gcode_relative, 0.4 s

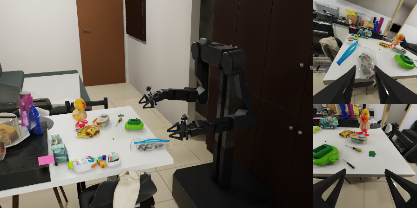R 439 -238 82, 93 -1 -37, -1 -100 1, 99. L 442 288 95, 97 -20 -14, -16 -96 24, 45. Camera 1034 1684 820, -32 -88 -34, -94 34 0

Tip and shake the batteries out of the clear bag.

T2 G91 G1 X-2.4 Y22.5 Z-6.8 A-5.3 B-3.2 C-2.8 S45.0
